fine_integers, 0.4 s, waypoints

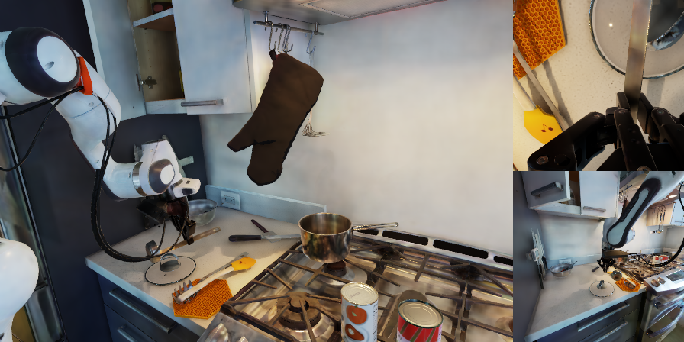R 562 220 108, 19 -2 -98, 16 99 1, 14. Camera -8 -553 568, 75 61 -26, 61 -79 -8
56201,21958,10759,2408,29433,-95,1430

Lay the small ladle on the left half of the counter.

56848,34392,8352,3592,29314,-384,0
